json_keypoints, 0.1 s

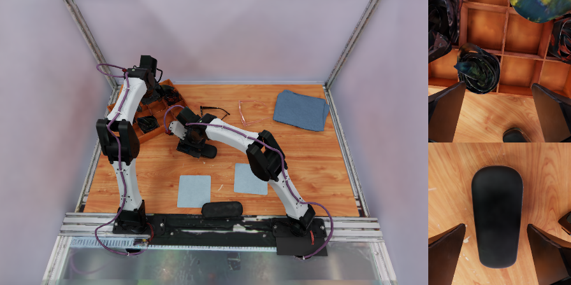R 329 101 46, 22 36 -91, 96 -24 13, 81. L 482 309 153, 40 36 -84, 65 -76 -1, 88. Camera -183 -6 952, 51 3 -86, 2 -100 -2
{"right": {"points": [302.7, 57.6, 155.4, 280.2, 112.9, 39.7, 377.2, 88.3, 53.1]}, "left": {"points": [434.2, 266.3, 254.0, 517.5, 267.8, 152.1, 447.4, 350.2, 153.4]}}

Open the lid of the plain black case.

{"right": {"points": [303.9, 56.1, 148.9, 282.0, 111.4, 33.3, 378.1, 86.5, 46.6]}}
